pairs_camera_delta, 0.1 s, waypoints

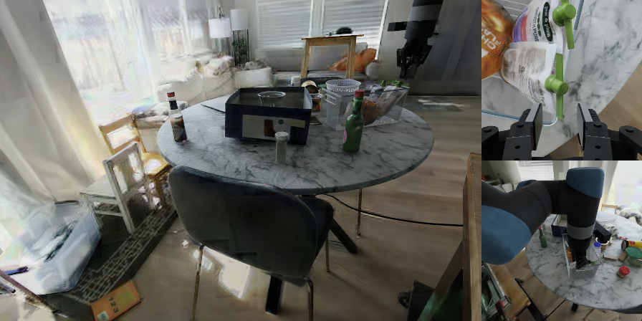R 570 -296 791, 7 87 49, 92 -24 30, 30. Camera 334, -7 -87 -49

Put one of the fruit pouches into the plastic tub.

position x=+0 y=+6 z=+3 rotation rx=-0.3 ry=+0.1 rz=+0.1 grip=-1
